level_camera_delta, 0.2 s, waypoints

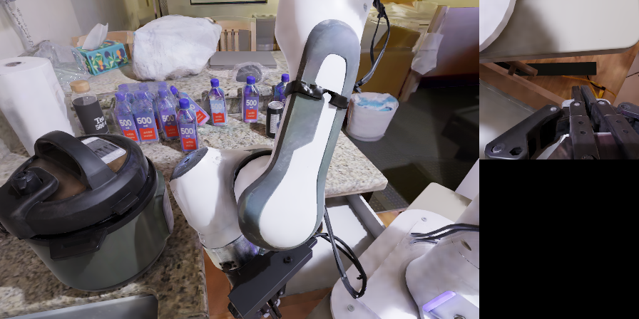R 66 533 207, 41 88 -25, -78 20 -60, 6. Camera 522, 0 62 79, 100 0 0

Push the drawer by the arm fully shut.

R495540501503501502501
